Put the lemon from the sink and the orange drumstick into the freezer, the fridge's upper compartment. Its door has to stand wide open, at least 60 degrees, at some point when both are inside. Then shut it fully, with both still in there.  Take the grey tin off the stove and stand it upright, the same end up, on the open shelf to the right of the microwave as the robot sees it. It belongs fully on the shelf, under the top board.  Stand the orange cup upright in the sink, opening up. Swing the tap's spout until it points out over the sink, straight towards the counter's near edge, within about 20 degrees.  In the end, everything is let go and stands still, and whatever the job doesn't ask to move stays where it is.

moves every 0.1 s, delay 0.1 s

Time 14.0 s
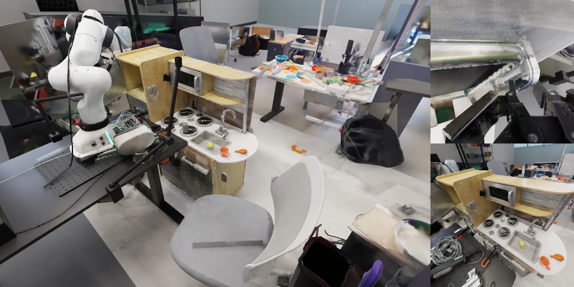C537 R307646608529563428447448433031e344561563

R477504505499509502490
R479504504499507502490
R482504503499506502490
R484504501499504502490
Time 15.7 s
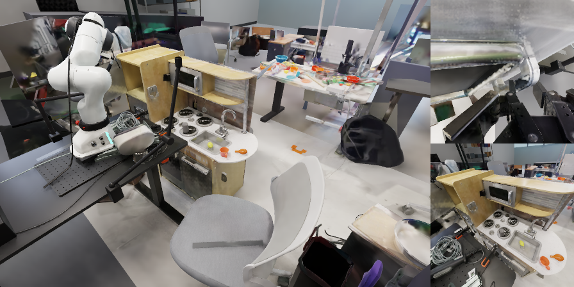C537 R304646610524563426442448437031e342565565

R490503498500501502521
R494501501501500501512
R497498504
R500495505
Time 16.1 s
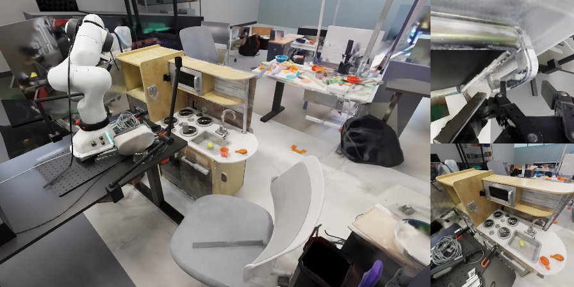C537 R301648608523561424443446439053e342566565

R501495505
R502496503
R502497501
R502498499
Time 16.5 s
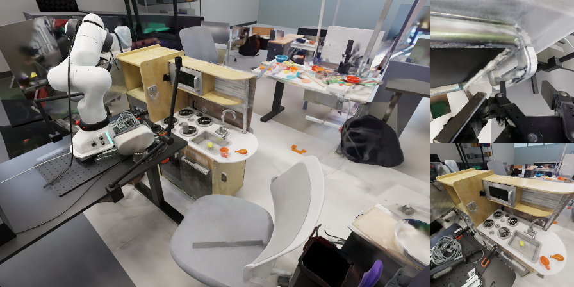C537 R301647609522563425443446438052e341566565

R502498499
R502499499
R498490507503505498500
R495482516505510497500
R491466523507516497500
R487454525508521497500
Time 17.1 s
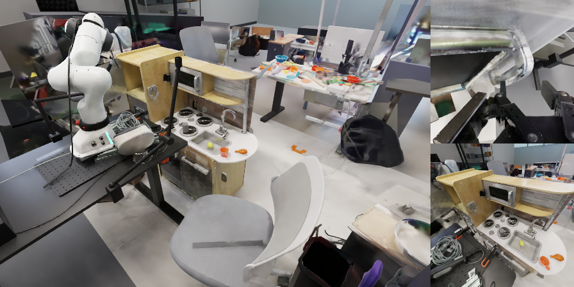C537 R300644612519565427438450439052e341565565

R492443522507524496500
R499436517506525495500
R511435510503526494500
R521437505501526494500
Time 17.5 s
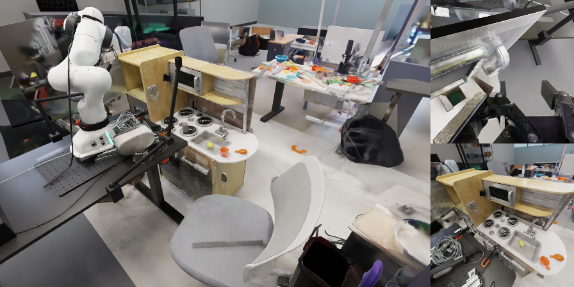C537 R296629619505572431423458451052e343561563

R533444500499526494500
R542450496498526493500
R547462491497524493500
R548470487496522494500
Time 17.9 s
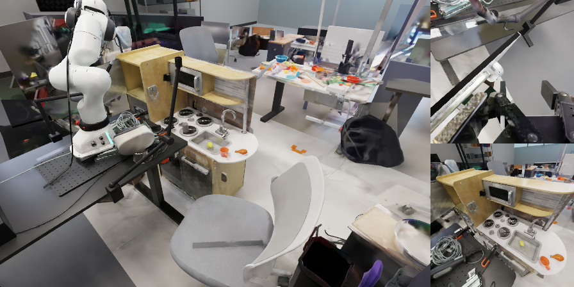C537 R307609623488574434410464476052e352550558

R542479485496518495500
R541485484496518495500
R541489484496518495500
R539491484497517495500
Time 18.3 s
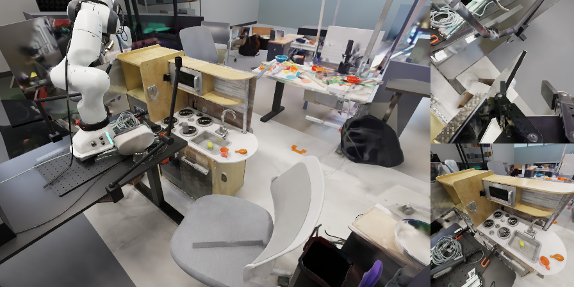C537 R319603621480573435406468493052e359543553

R541492484497517496516
R542493483498518496516
R542494482498518496513
R543495481498518496500
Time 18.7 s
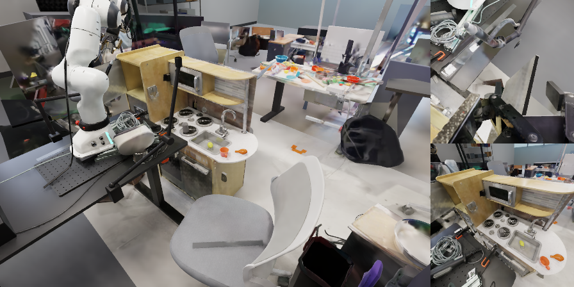C537 R332600619472573437404472510066e365537547

R543497480498518496500
R541498479498518496500
R541500478497518496500
R540502478497518496500
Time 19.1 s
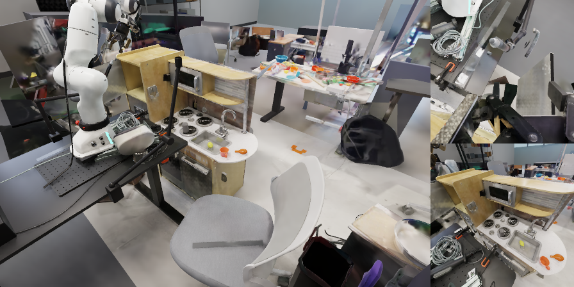C537 R348598614464573442407478530068e369530538

R540503478498518497500
R539505478498518497500
R539506477498519497500
R539507477498519497500
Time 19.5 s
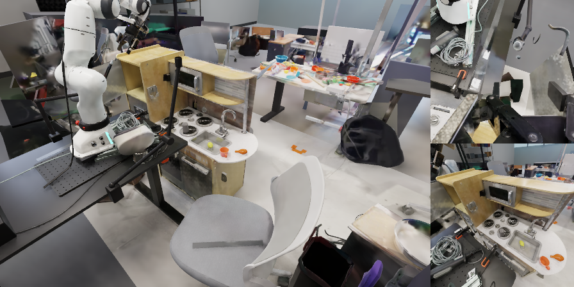C537 R362599610457574448413483547068e372526531

R538509477498518497500
R537511477498518497500
R536512477498518497500
R535514478498518497500
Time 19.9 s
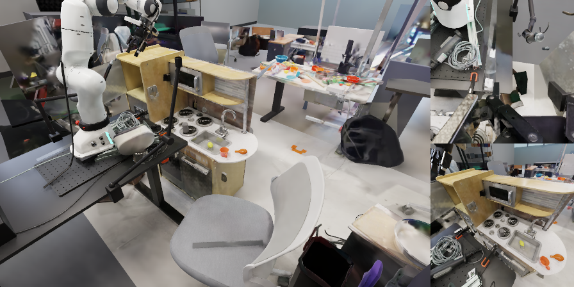C537 R374601605452575454421486560068e374524526

R534516478498518497500
R534517479498518497500
R521513484499513498500
R521515485499513498500
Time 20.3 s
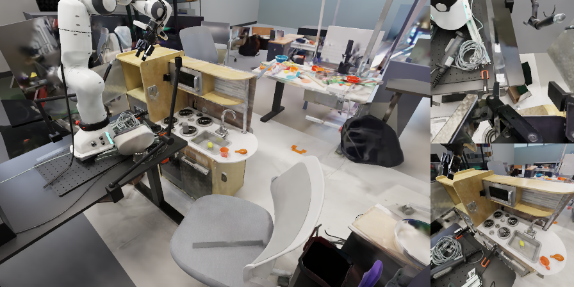C537 R387605599447576462433491574068e375522521

R522518486499514497500
R527521484498516497500
R520516487499512498500
R521518487499512499500
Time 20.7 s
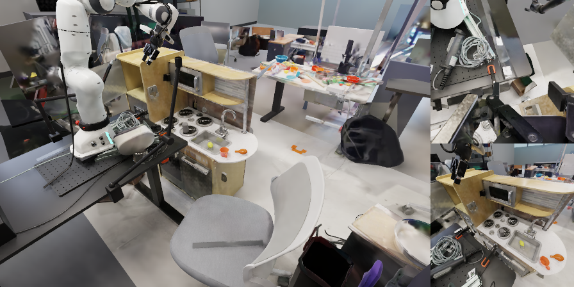C537 R396610595446578468444494582068e376521519

R522521488499513498500
R526526487498516497500
R518520489498512498500
R519522489498512499500
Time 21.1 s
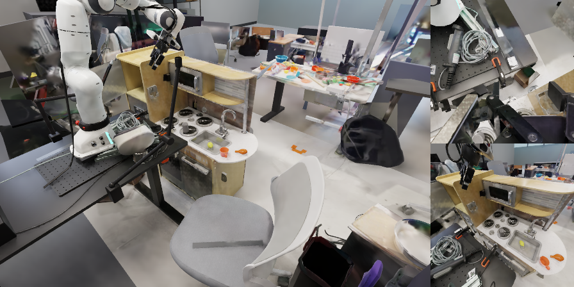C537 R405617591444579475455497589068e378521517

R521524490498513498500
R525529489498515498500
R519525491499512499500
R520527491499513499500
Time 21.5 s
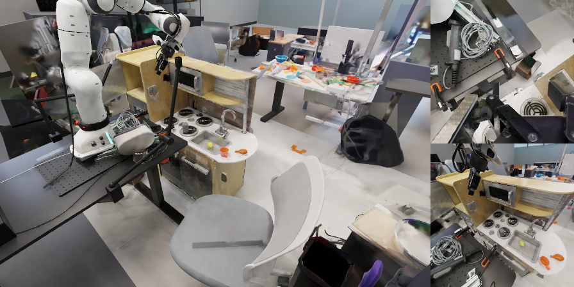C537 R413623588444581481467500595068e380521516

R521531492498514499500
R525535492498515498500
R519529494498511499500
R520531494498512500500
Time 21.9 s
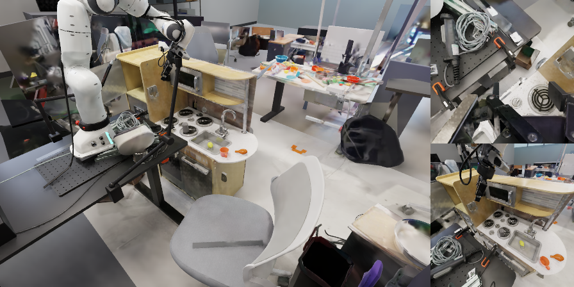C537 R421630584445583488481501598068e382521515

R522533494498513499500
R525537493498515499500
R519531494498512500500
R520533494498512500500
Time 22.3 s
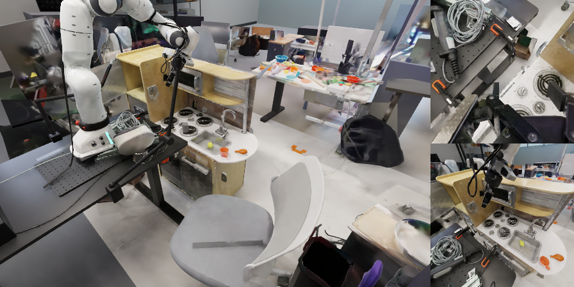C537 R429638581446584495495503600068e385523516

R522535494498513499500
R525538493498515498500
R518532494498511499500
R519533494498512500500
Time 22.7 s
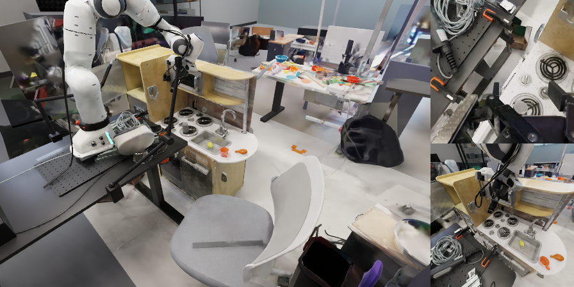C537 R436647578449586501509505599068e389525517

R521535495498513499500
R525540494498514499500
R518534495499511500500
R519536494499511500500
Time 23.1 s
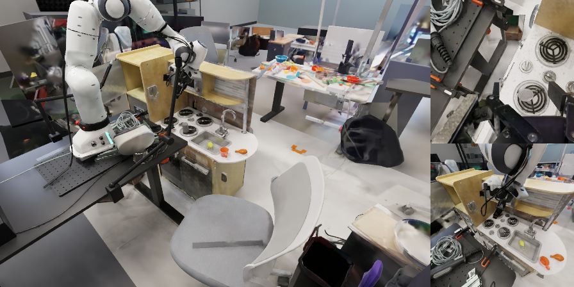C537 R445656575452587507524506597068e394528518

R521537494499513499500
R525541494498514498500
R518534495498511499500
R518536495498511500500
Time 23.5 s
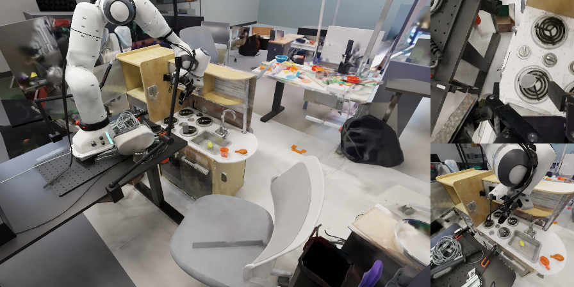C537 R451664573456589512536506593068e397531519

R521538496499513499500
R525542496499514499500
R520535497499511500500
R522537497499511500500
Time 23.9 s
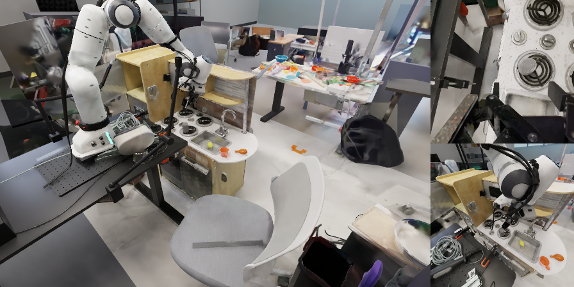C537 R458673570460590516548505587068e402535520

R524539498499512499500
R528543497499514498500
R521537498499511499500
R522539498499511500500
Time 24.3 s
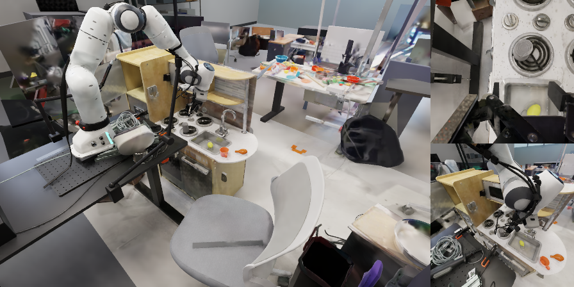C537 R466683567466592521561504579068e407540522

R524541499500512499500
R528544498500514499500
R522538499500511500500
R522540499500511500500
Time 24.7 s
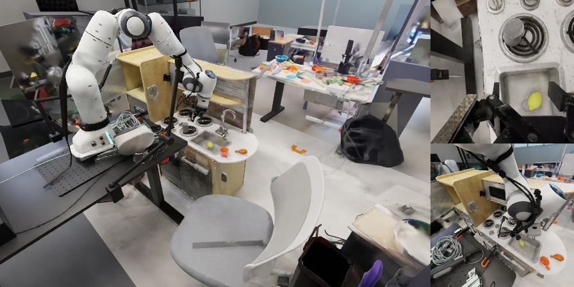C537 R473692564472593525572503570068e412546523

R524542499500513499500
R527546499500515498500
R520540501501511499500
R521542501501511499500
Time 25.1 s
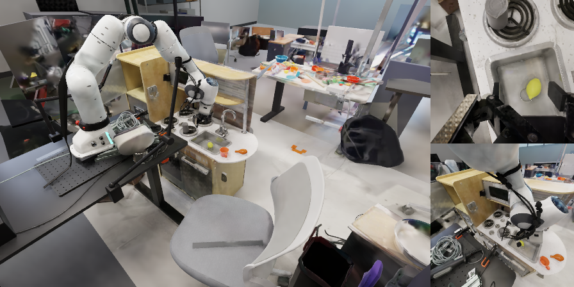C537 R479699562478594527580501560068e416552523

R522542502502512499500
R524543502502513499500
R520539503502511500500
R517537503502509500500
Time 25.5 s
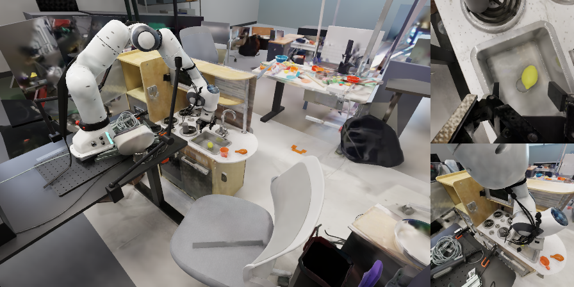C537 R486708559484594529587499549068e420559524

R515533505502508500500
R512529507503507500500
R510526507503506500500
R508524508503505500500
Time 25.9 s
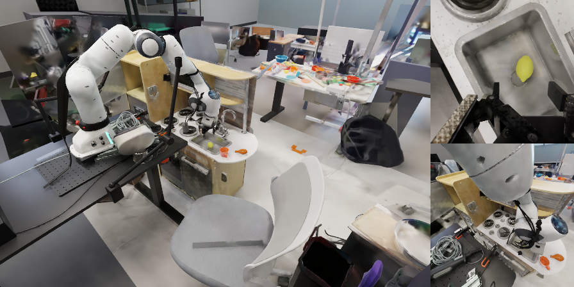C537 R491714557489595531591498541068e423565523

R506522508502504500500
R505521508502503501500
R504520508502503501500
R504520508502503501500
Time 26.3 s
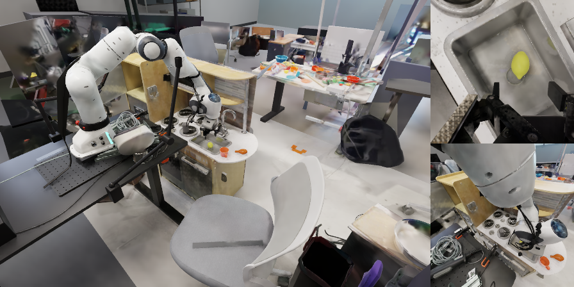C537 R494718557491595531593497537068e425568523

R503519507502502500500
R500516508
R498514509
R497513509503500501500
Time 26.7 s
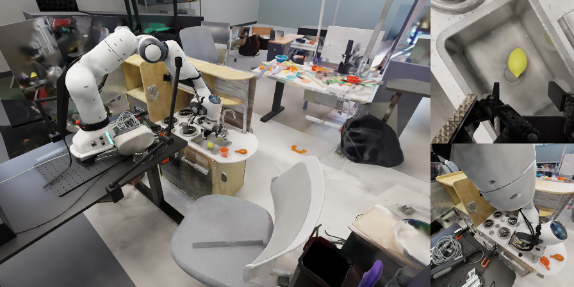C537 R495719556493595531594496534068e426570523

R497512509503500501500
R497512509503500502500
R498511507
R499508504
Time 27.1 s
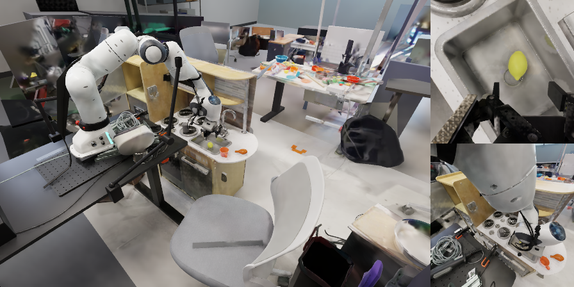C537 R495721557492594533594496533068e426571523

R500504503
hold
R499498501
R498497500
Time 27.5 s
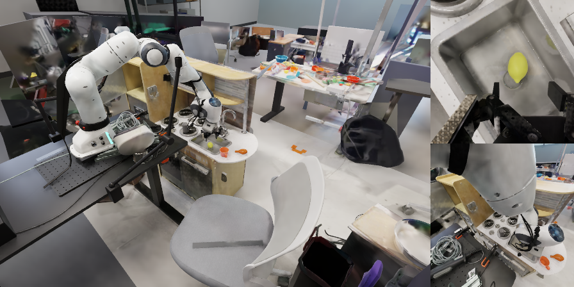C537 R495723558492594533594496533068e427574523

R498497500
R497497500
R497497500
R498497499
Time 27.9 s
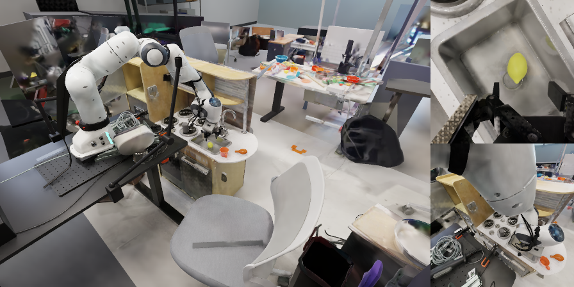C537 R495723559492594534594496534068e427574523

R499497499
R499497499
R499497499
R499497499
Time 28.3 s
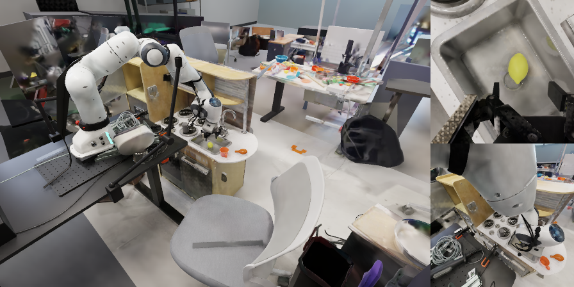C537 R495723559491594534594497534068e427573522

R499498499
R499499499
R498499499
R498500498
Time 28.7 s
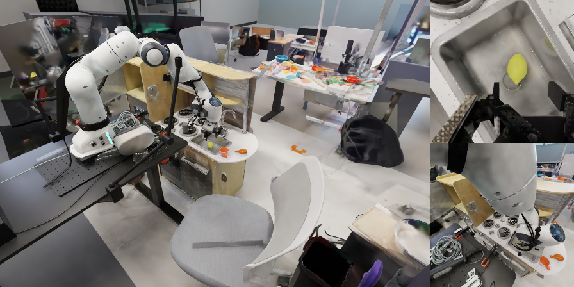C537 R495722559491594534594496534068e427573522

R498500498
R498500498
hold
hold
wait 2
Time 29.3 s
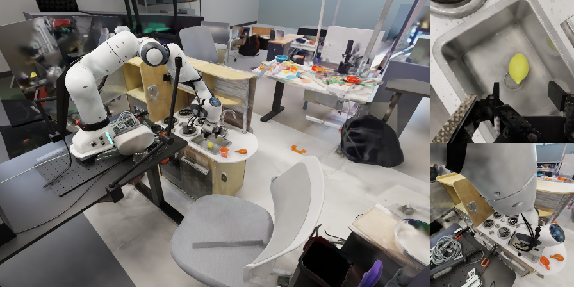C537 R494722558491594534594497534068e427573522

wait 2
R499515504502503499500
R498529508505506500500
R498534509505506500500
R501540510505507499500
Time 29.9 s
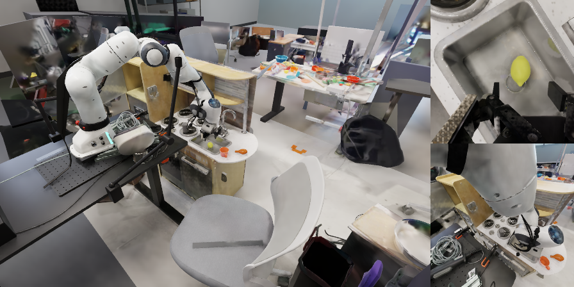C537 R492725559490592537595498531068e428575522

R507540512505506497500
R510537514505506497500
R512530512504505497500
R513526511504505497500
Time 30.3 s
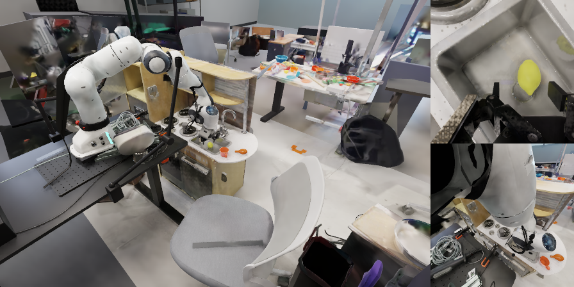C537 R490732561491591541596497527068e429580520

R513523511504505496500
R512521510503504496500
R511521509503504497500
R510519507502504497500
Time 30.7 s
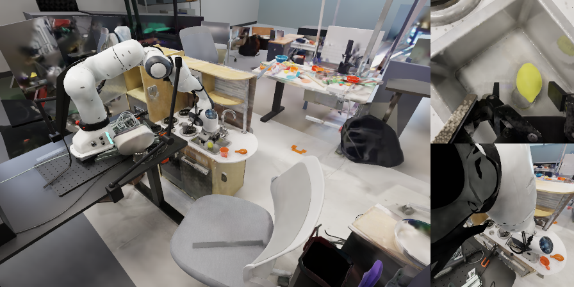C537 R491736563493590544597495524068e431584519

R510518507502504497500
R510518507502504497500
R510519508503504497500
R510517506502504497500
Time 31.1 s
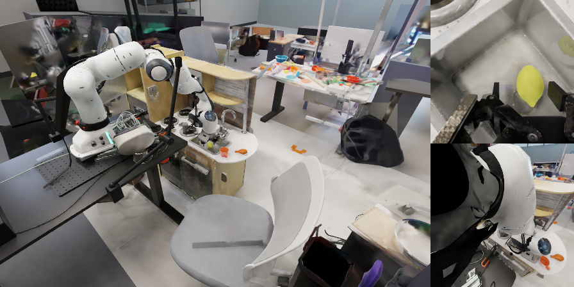C537 R491739565494589546597495523068e431587519

R510515504501503497500
R510513503501503497500
R510511503501502497500
R509510503501502497500
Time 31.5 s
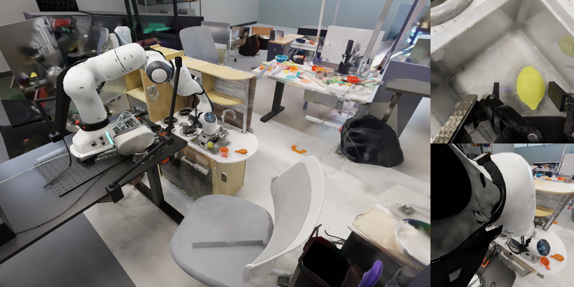C537 R491740565495588547597494522068e431589518

R509510503500502498500
R507510502
R505508502
R503505501
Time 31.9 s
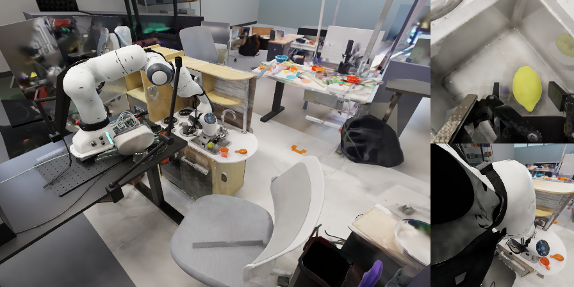C537 R493742566497588547598492521068e432591518

R502501501
hold
R500497500
R499498499
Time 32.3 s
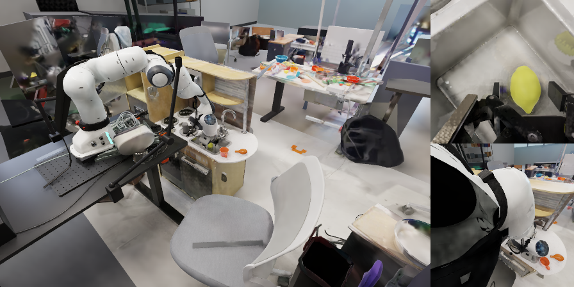C537 R494743566498588547598491520068e432593518

R498498499
R498498499
R498498499
R498498499
R498498499
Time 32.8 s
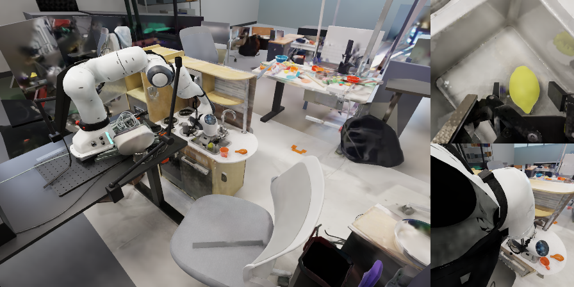C537 R494743566498588547598492520068e432593518

R498498499
R498498499
R498498499
R498498499
R498498499
R498498499
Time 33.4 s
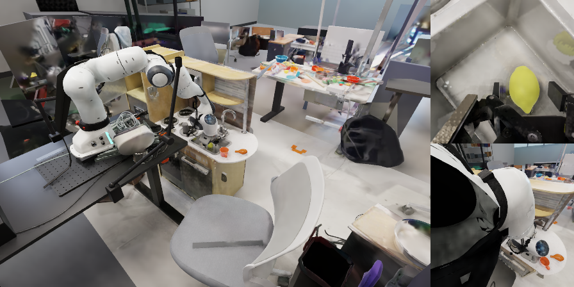C537 R494743566498588547598492520068e432593518

R498498499
R498499499
hold
hold
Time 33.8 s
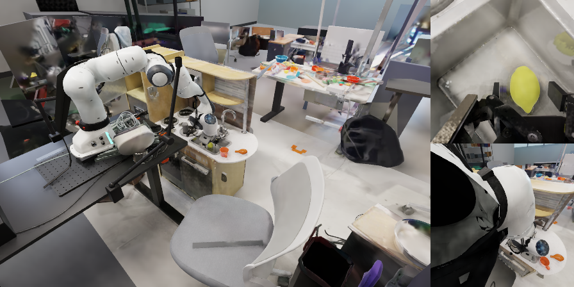C537 R493742566498588547598492520068e432592518

hold
R500500500500500500460
R500500500500500500460
R500500500500500500460
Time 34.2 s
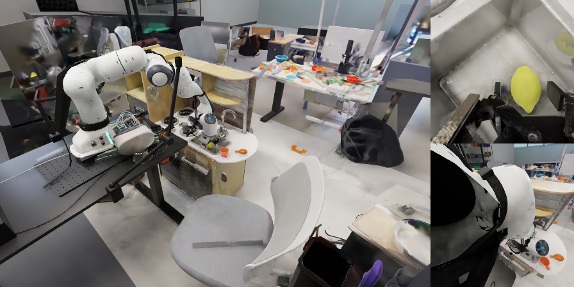C537 R493742566497588547598492520056e432592518

R500500500500500500460
R500500500500500500460
R500500500500500500462
R500501500500500500465
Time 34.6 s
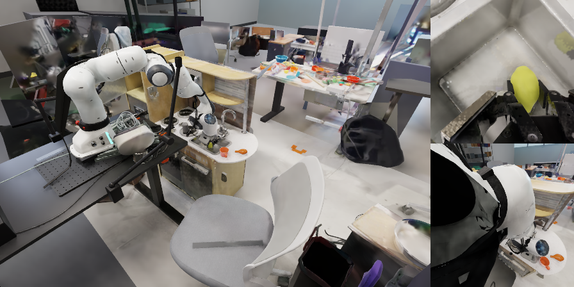C537 R493742566498588547598492520035e432592518

R500501500500500500466
R500501500500500500466
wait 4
R500496500498498497490
R500491499495497494490
R500483500494496492490
R500475501493494491490
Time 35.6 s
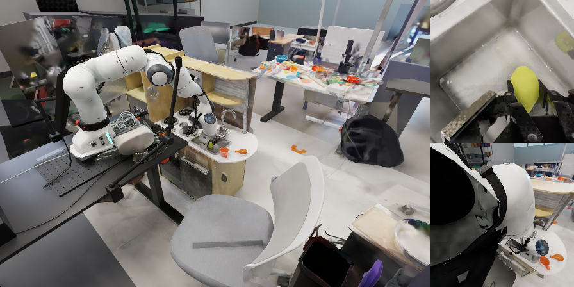C537 R493742566499589546597491520034e431590518

R499467502493494492490
R499462501493494492490
R498457498493495492490
R496455497493495492490
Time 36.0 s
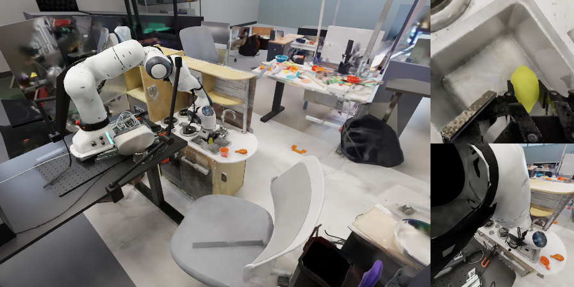C537 R494734567503591541596486525034e430583521

R495466496495496494490
R495479496496497496490
R496490495497498497490
R498497495498498498490
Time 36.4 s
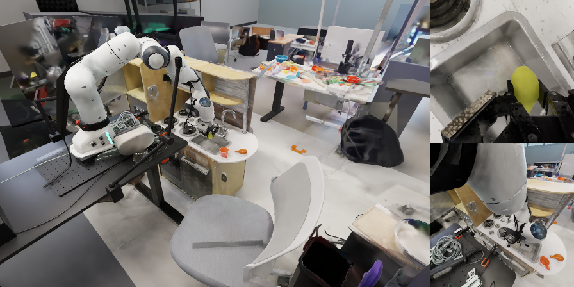C537 R493724567505592538595483528034e427574523

R499500496498498498490
R501500498498498497490
R501499499499498497490
R501498501
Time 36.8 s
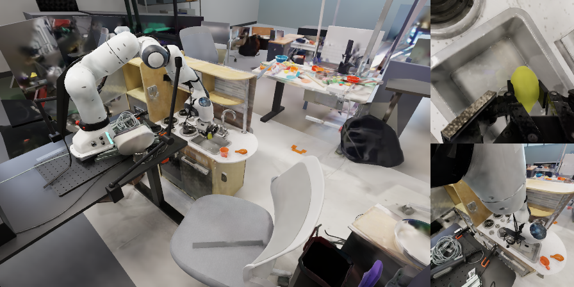C537 R493724566506593537594483528034e427573523

R500498502
R500498502
R500499502
hold
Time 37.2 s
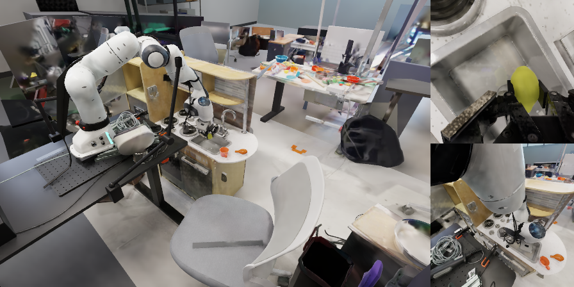C537 R493724566507593536594482530034e427573523

hold
hold
hold
hold
hold
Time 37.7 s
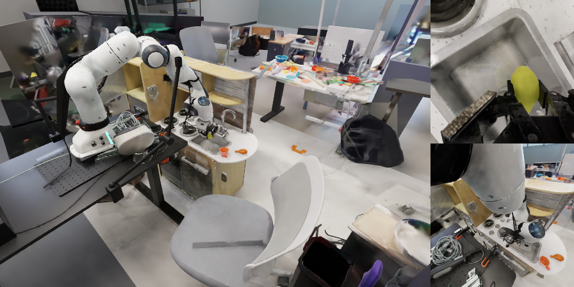C537 R493724566507593537594481530034e427573523

hold
hold
hold
hold
